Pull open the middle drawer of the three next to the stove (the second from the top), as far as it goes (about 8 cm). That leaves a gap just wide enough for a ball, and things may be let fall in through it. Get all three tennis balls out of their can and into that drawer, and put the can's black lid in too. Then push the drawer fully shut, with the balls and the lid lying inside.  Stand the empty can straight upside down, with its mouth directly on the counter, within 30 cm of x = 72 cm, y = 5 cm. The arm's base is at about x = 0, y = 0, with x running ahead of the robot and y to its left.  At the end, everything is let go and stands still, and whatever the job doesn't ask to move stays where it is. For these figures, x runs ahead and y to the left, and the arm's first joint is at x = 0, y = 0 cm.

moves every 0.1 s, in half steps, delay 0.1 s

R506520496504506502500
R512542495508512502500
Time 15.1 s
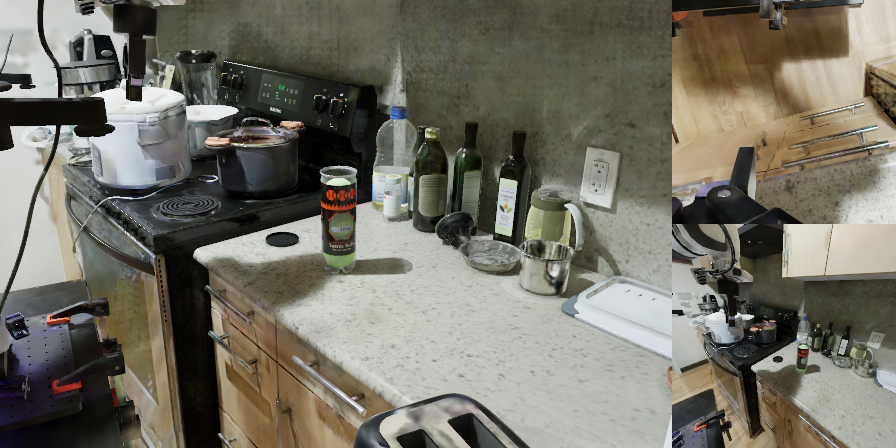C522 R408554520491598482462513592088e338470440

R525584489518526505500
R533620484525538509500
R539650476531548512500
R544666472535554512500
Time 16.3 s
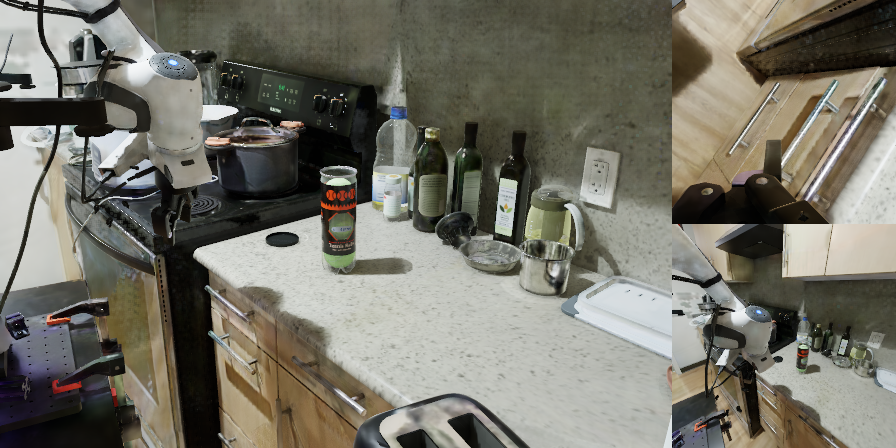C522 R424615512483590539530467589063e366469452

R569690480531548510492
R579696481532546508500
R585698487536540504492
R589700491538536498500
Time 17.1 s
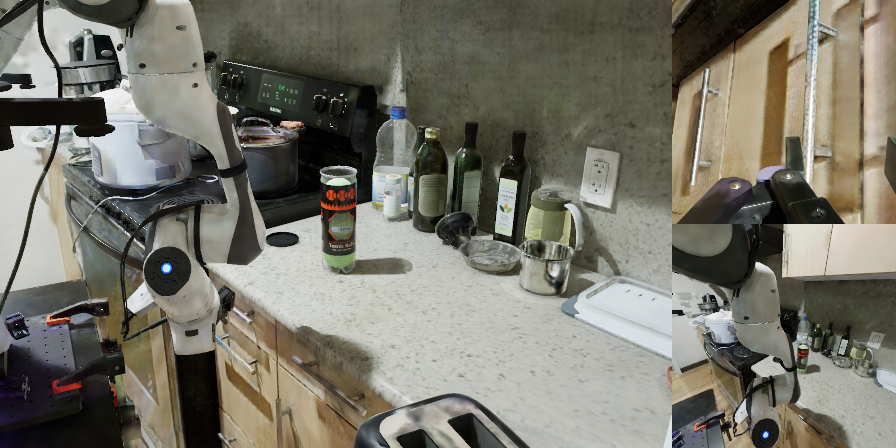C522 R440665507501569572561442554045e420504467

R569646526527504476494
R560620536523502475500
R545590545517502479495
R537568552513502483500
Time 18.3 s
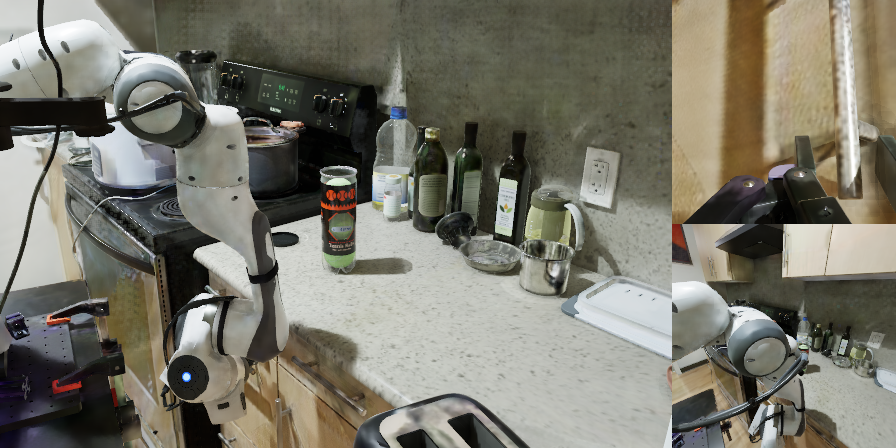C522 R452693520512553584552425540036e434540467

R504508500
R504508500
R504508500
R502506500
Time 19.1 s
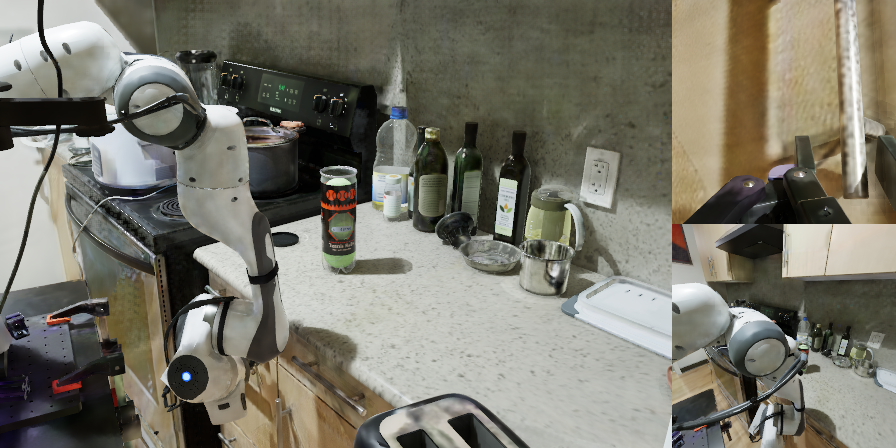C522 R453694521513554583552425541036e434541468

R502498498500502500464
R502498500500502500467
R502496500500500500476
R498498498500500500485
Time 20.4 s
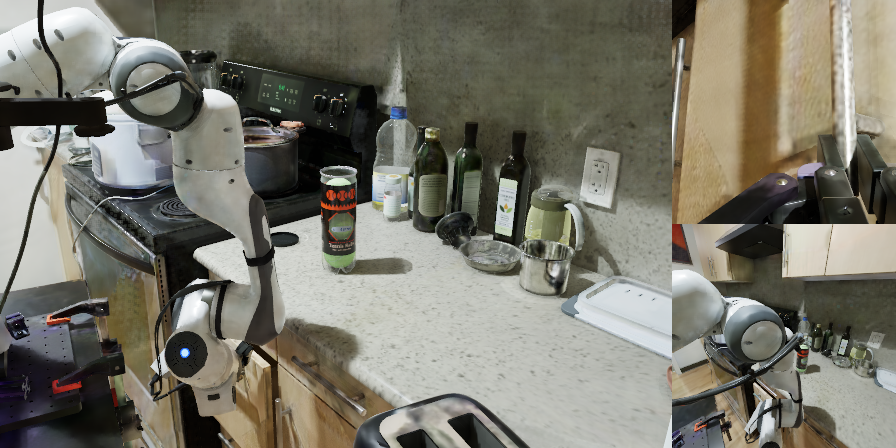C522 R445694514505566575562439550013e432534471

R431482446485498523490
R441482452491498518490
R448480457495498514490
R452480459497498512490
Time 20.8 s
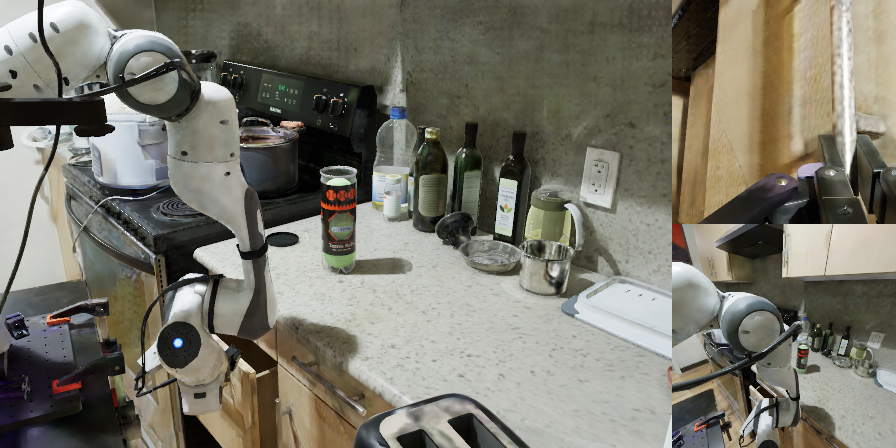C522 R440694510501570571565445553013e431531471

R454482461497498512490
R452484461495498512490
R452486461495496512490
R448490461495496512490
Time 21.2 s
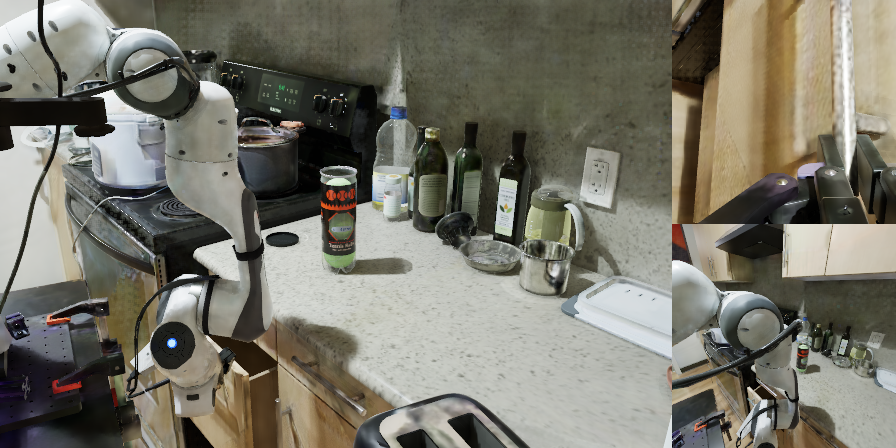C522 R437694508499571571566447554013e431531471

R446492459495496512490
R439494454493494514490
R439494454493494514490
R439494454493494514490
R439494454493494514490
R439494454493494514490
R439494454493494514490
R439494454493494514490
R439494454493494514490
R439494454493494514490
R467496474496498506514
R496498496500500500513
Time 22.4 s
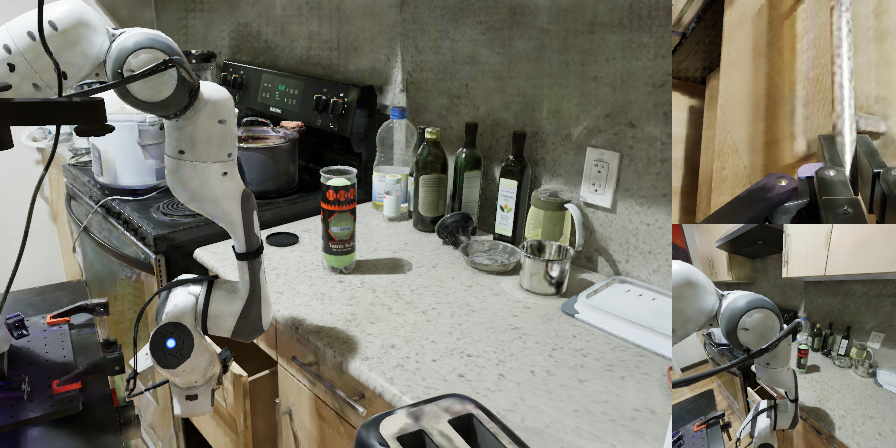C522 R437694508499571570566447554013e431531471

R494498494500500500513
R494496496500500500506
R495478490498500508500
R493460484495500516500
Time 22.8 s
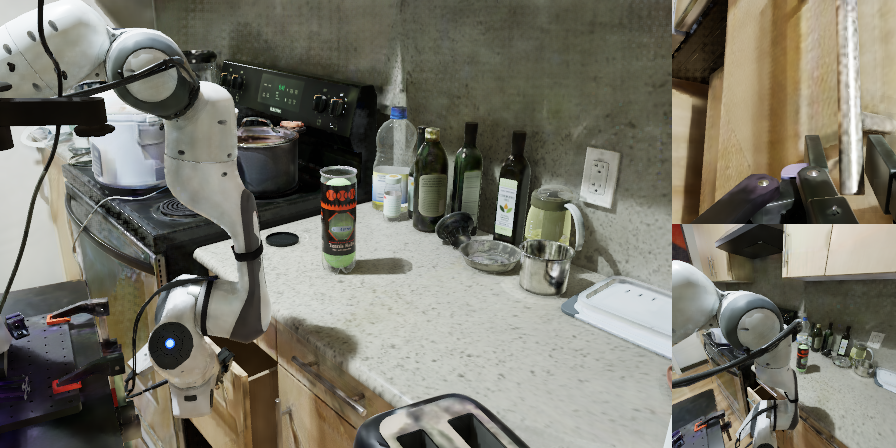C522 R436694507499571570566448554026e431530471

R499412480493496514508
R507364482493492510508
R517318487499488488517
R522290493504484470511
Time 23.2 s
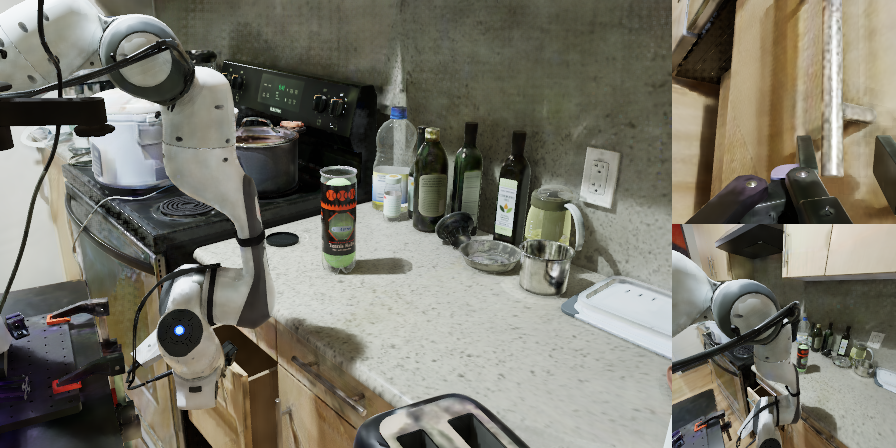C522 R439685505496574568565450558036e427520470

R520286493509478452517
R517294489511472441509
R517320485514472433514
R519342487518472431507
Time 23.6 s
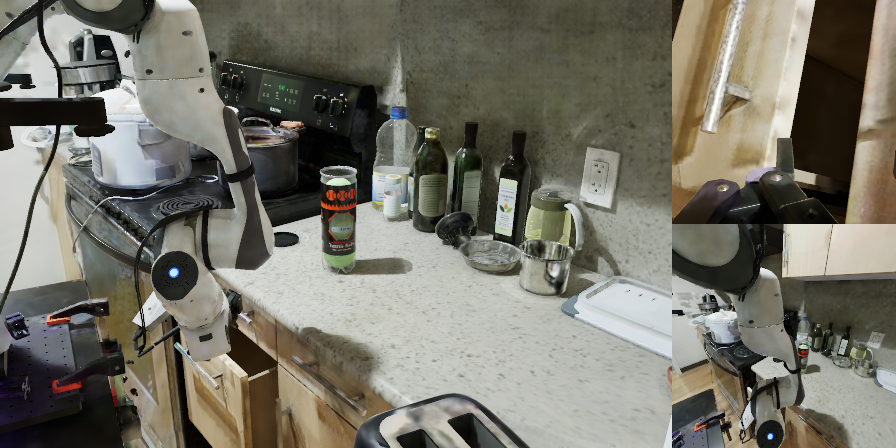C522 R445662505505572569546437563054e418501467

R521362489520470429512
R525376491520470427506
R529384492522472427509
R533386490522472425505
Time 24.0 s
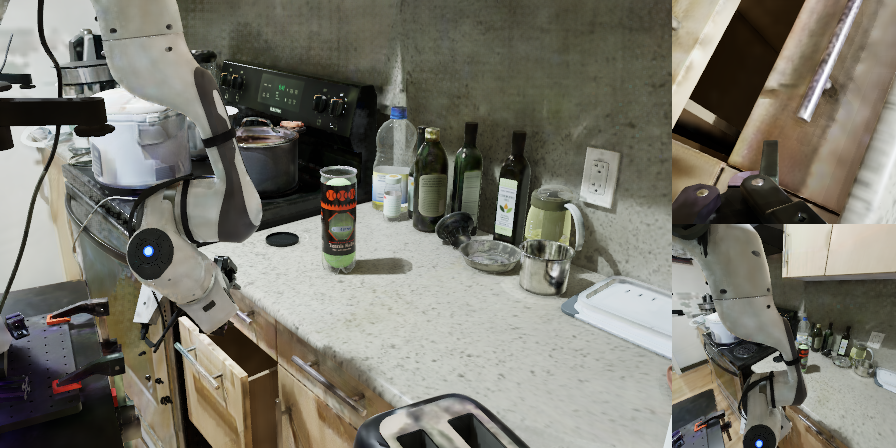C522 R450645504517563576510423563066e410490462

R535388488522472425521
R537388490520472425517
R538392494520470425514
R540398500520468425505
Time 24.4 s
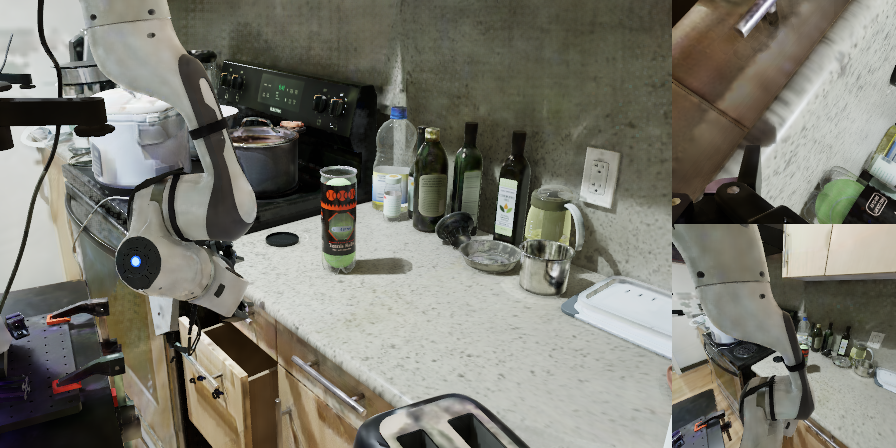C522 R458632503526549583472421555085e407486457

R548408509520466425500
R557420513518466427500
R569434522518466427500
R576450528518466427500
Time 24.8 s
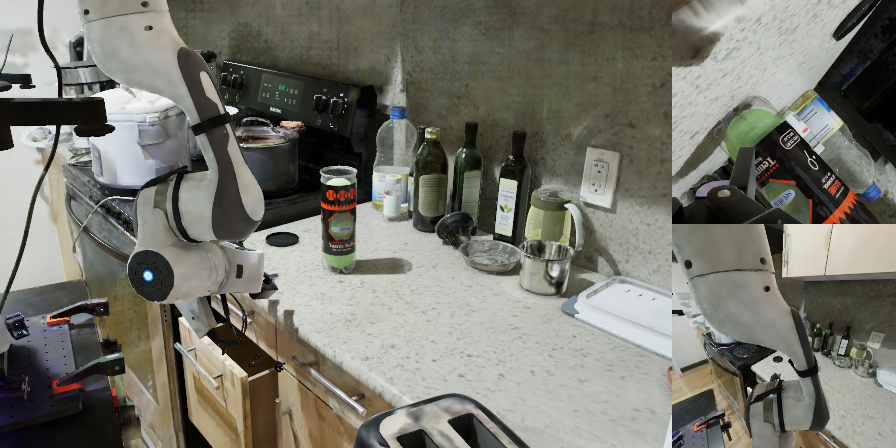C522 R467619504529532590437435543088e408486453

R586468537518464427500
R592484543518464427500
R597496550518464429500
R601504556518464431500
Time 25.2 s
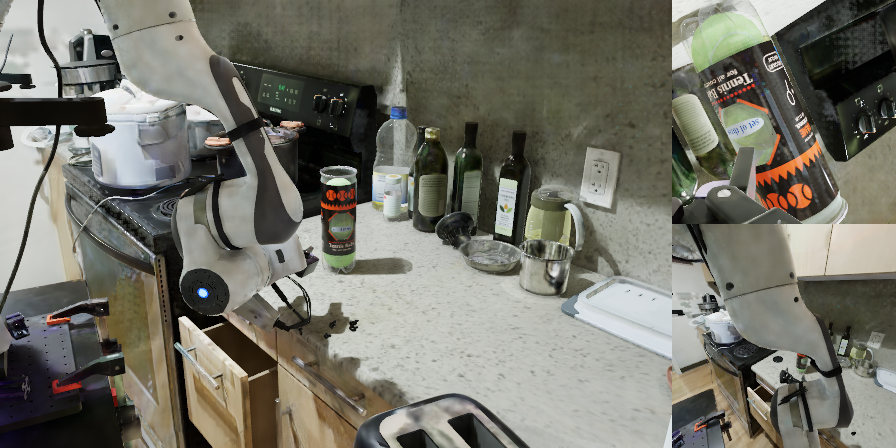C522 R480613510524516596412462528088e415493454

R591508551517466441500
R582508545515470447500
R558506531514474459500
R541502518512478469500
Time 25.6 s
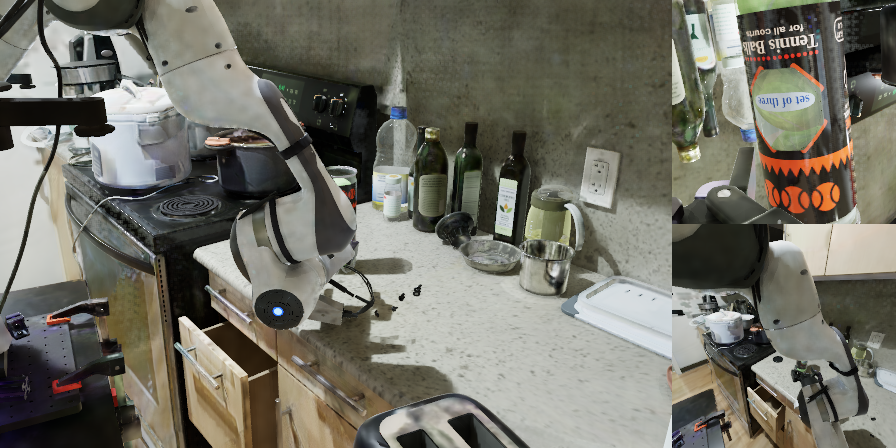C522 R496614520514506599401492514088e425507456

R520500505511484481500
R506496496509488488500
R496492492508490494500
R491490489508492496500
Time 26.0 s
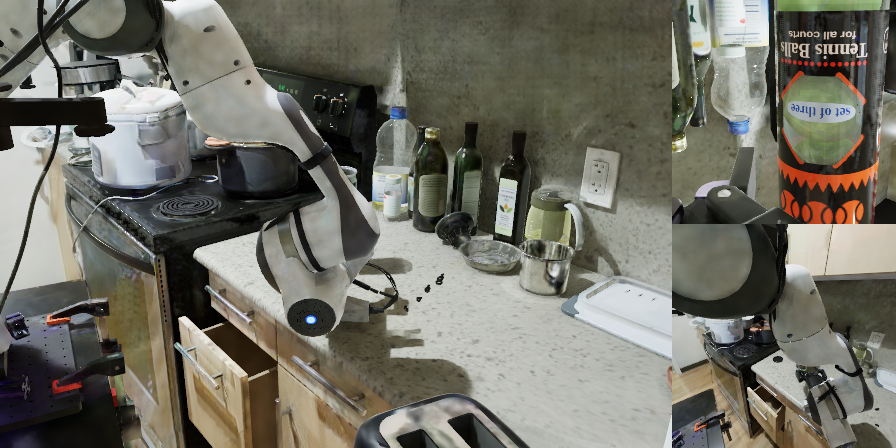C522 R500615522510503599401499510088e428513456

R487488489506492498500
R487488489506492498500
R488490491506494498500
R494494494
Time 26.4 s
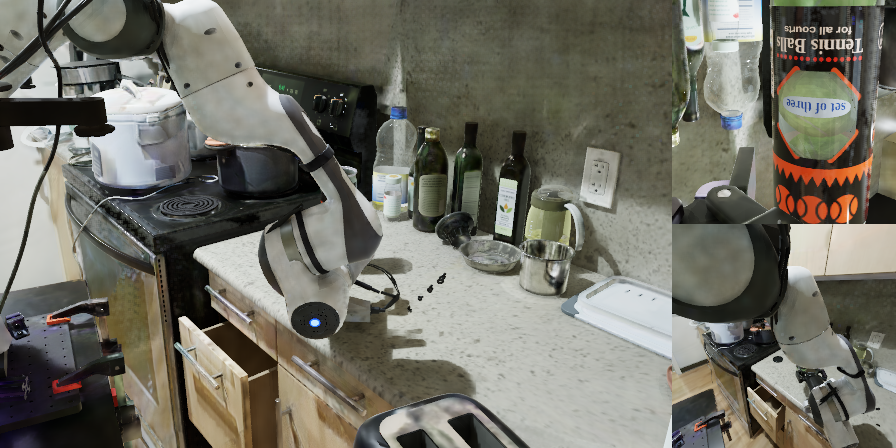C522 R499614521508502600400500508088e429513456

R496498498
hold
R498500504
hold
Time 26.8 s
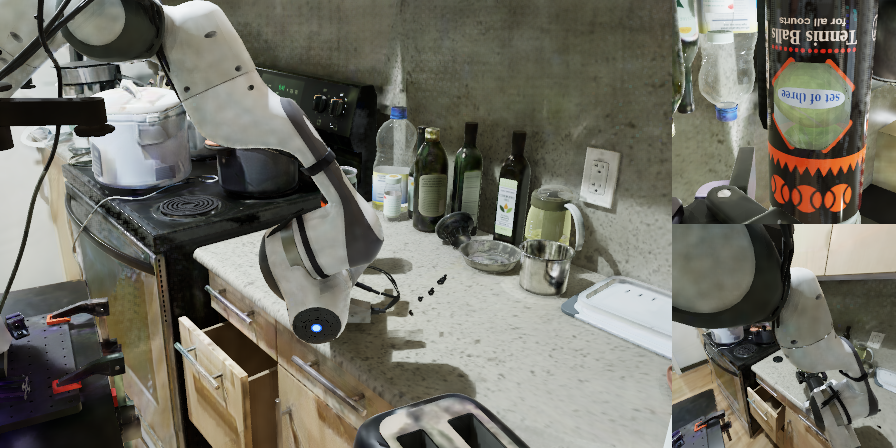C522 R499614520507499600400500507088e429514454

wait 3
R511504523
R521506545
R526504572
R531508590
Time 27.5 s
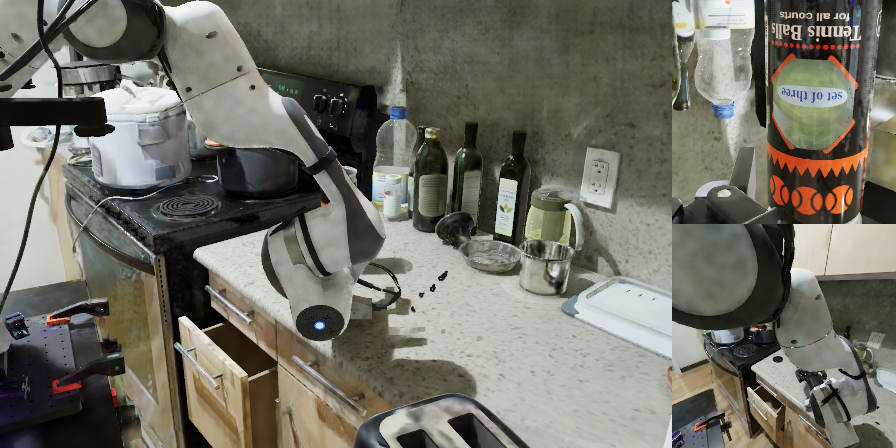C522 R499613523506498600400501506088e429514455

R528510596496504506500
R526512596496504508500
R525512590496506508500
R525512584496506508500
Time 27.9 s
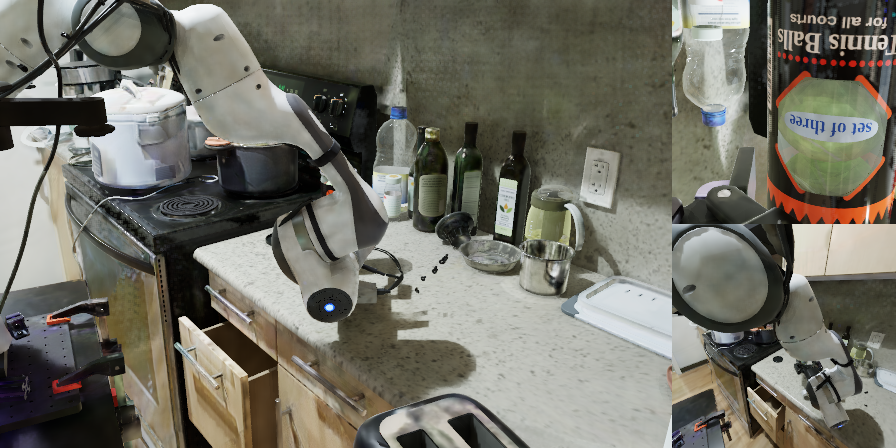C522 R501612537504498600400503504088e429516460

R524512568498506508500e495514546
R523512555498506508500e496514542
R520514533496506508500
R519514517496506508500
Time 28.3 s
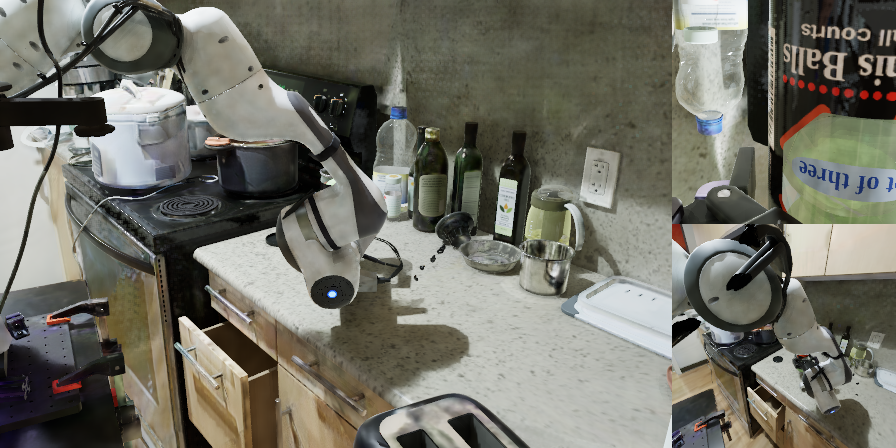C522 R501612548504497600400503504088e429518464

R512510499494508508500
R507504486494508508500
R505504488494508508500
R502502492494506508500
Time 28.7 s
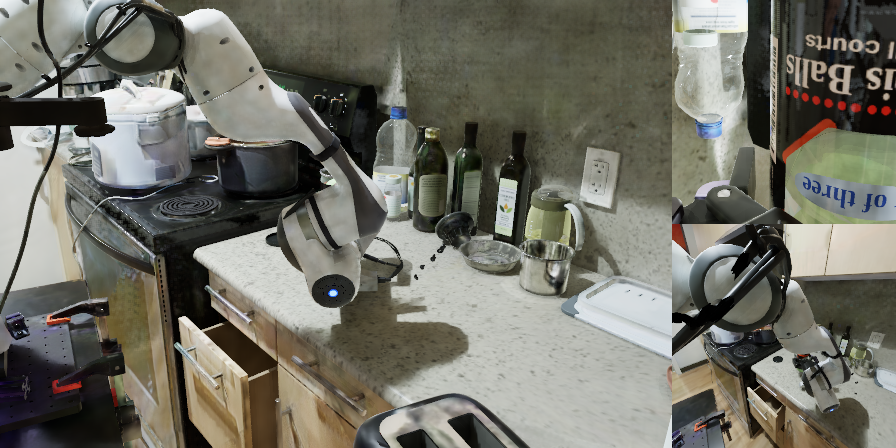C522 R502613548504498600400503504088e429519465

R500500494496506508500
R500500496496506508500
R500500496496506508500
R500500496496506508500
R500498498496506506500
R500496500496504504500
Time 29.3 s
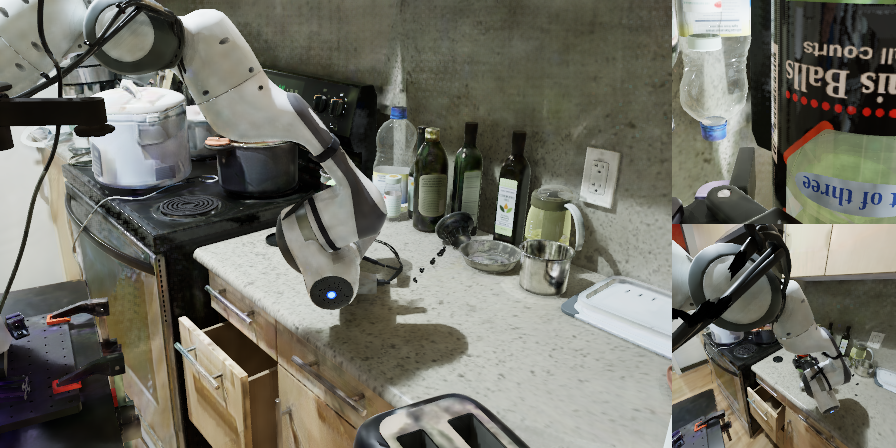C522 R502613547505498600400501505088e429518465

R500496502
hold
hold
hold
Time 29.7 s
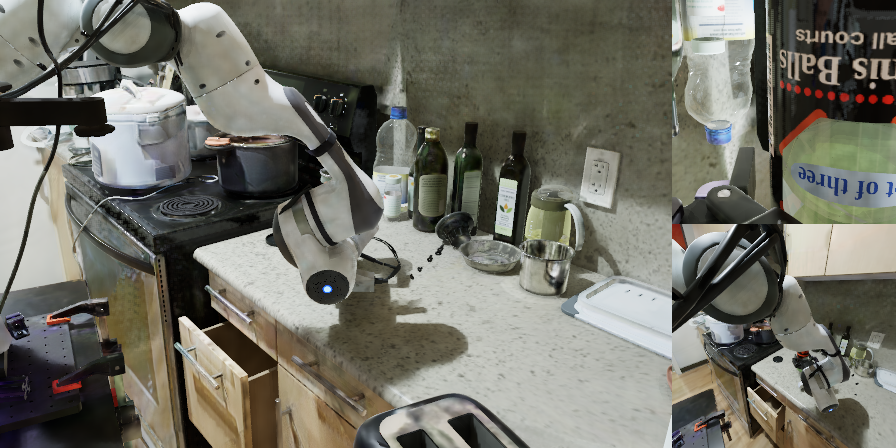C522 R502613547506500600400500506088e428516466

R502504498
R502504500
hold
hold
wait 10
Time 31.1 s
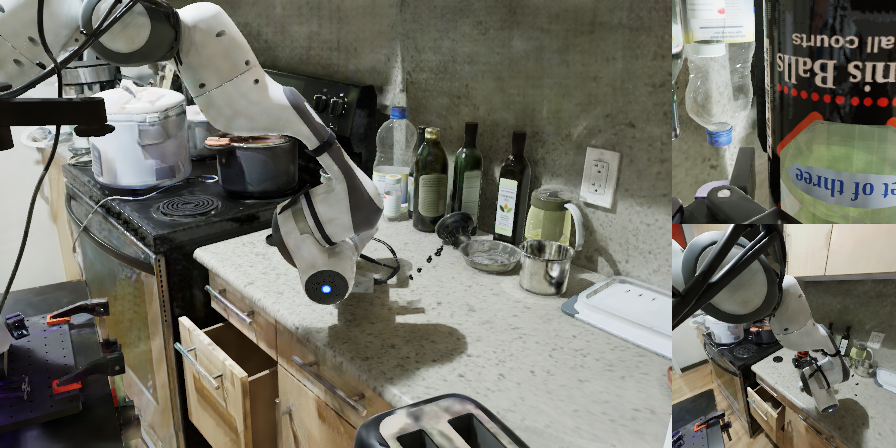C522 R502613547507501600400500507088e428516466

R502498500500500500460
R502498500500500500460
R500498500500500500460
R500498502500500500460
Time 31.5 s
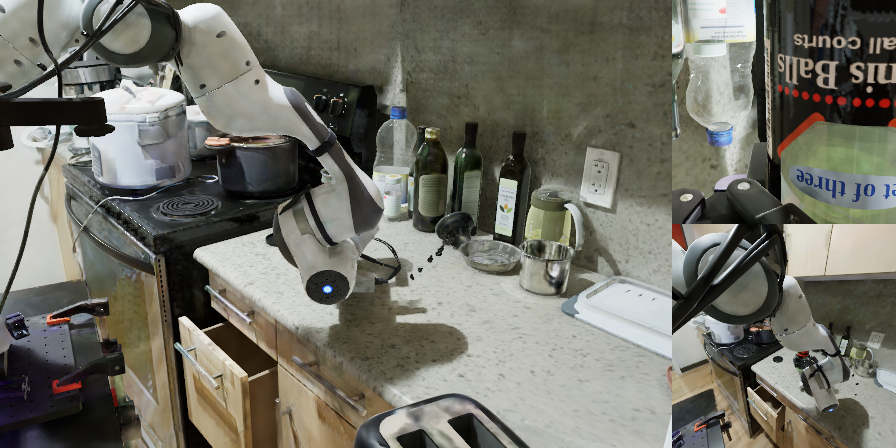C522 R502613547507500600400500507075e428516466

R492480496500500500460
R486460491500500500460
R453436473492500504460e454416499
R422412455486498507490e424372492
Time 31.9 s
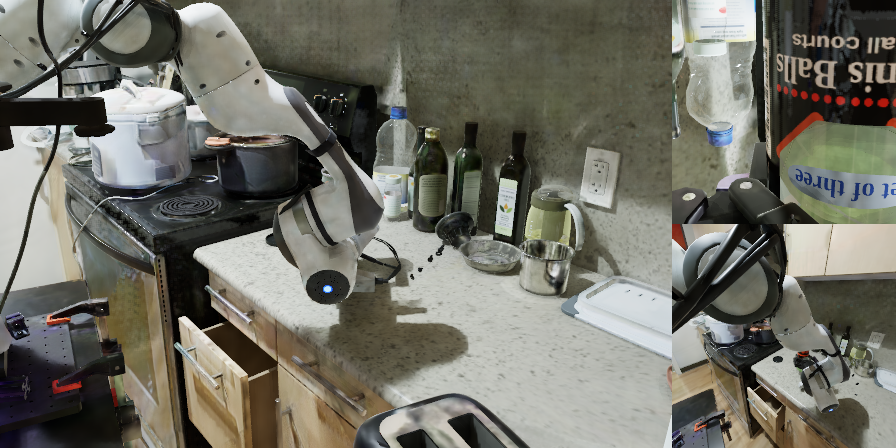C522 R502612547507500600400500507074e427515466

R376422435471498514490
R338438420461496518490
R313460411455496521490
R299472408453496523490
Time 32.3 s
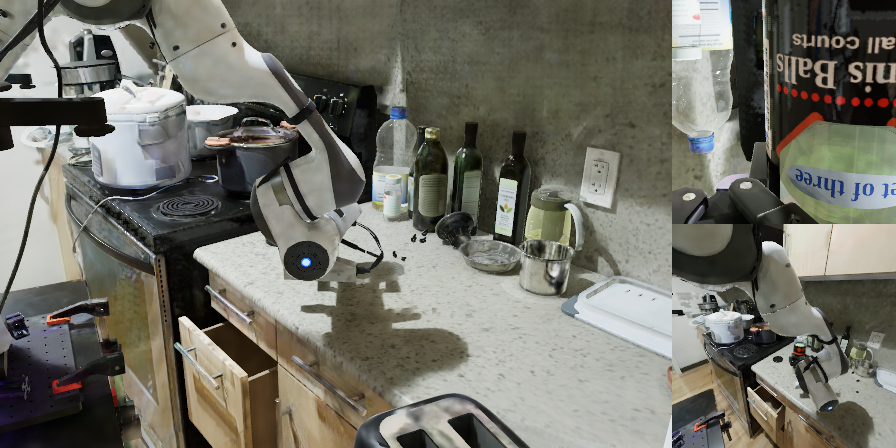C522 R490607539505513599400496505074e418501465

R295486408450496525490
R297494408450496525490
R305510409448496525490
R313524409448498525490
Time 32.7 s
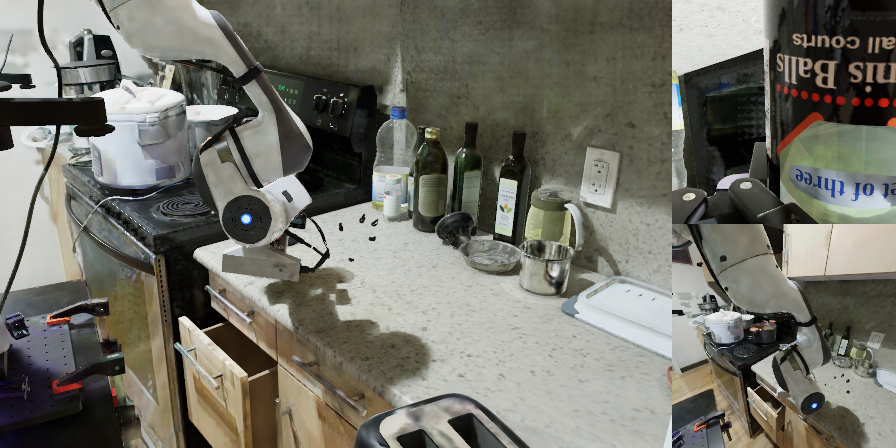C522 R465610527499538593401486505074e403485462

R329546412446498525490
R341566415446498525490
R362590422446498525490
R380608427447498523490
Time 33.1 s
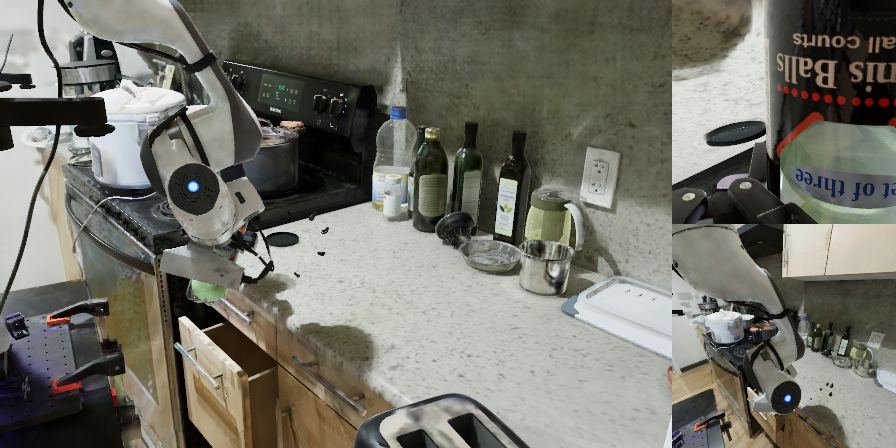C522 R443621515492562578403476510074e392477460

R404626436449498523490
R419644443449498523490
R441656454451498523490
R456664463453500521490
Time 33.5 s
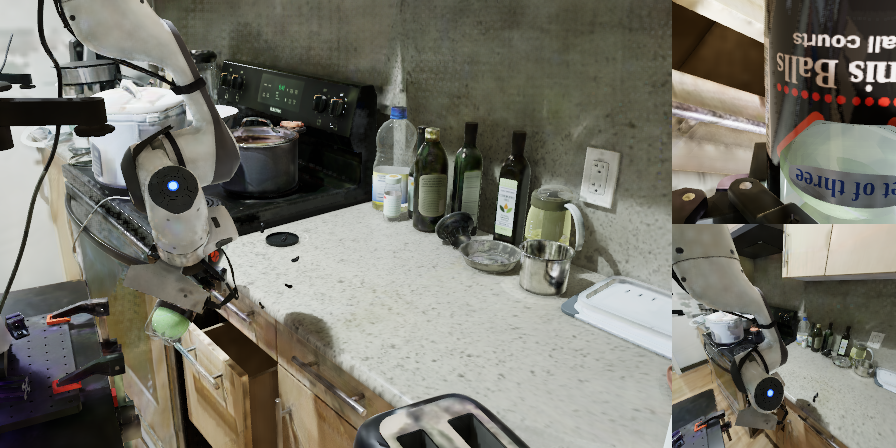C522 R428640505484578560406469516074e395481466

R477664479457500518490
R489662487459500516490
R498648494465502514490
R504634498469502510490e554614573
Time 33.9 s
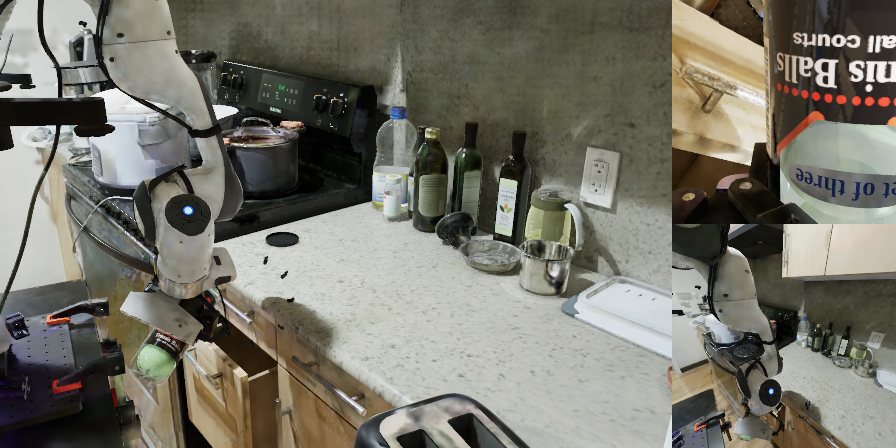C522 R423662502476587543409464522074e405494480

R508604500476502507490
R510580501480502505490
R510546499486502503490
R508520496492500502490
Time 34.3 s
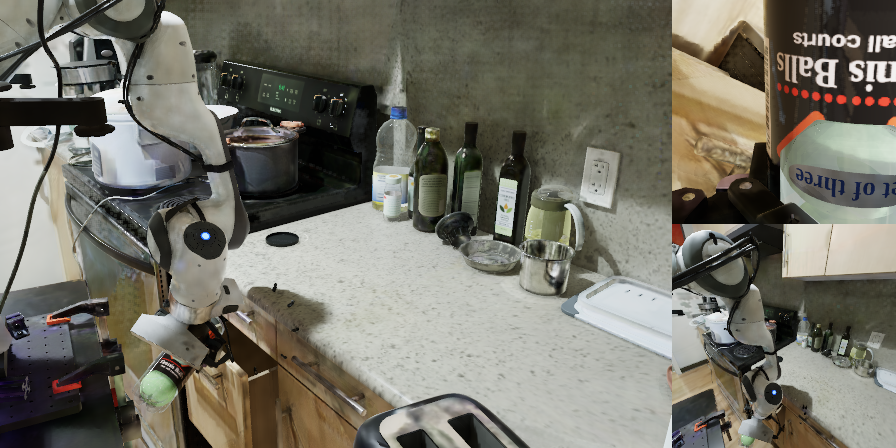C522 R423679502472590532411462527074e412509489

R506502494
R504492494
R502490492
R500490492
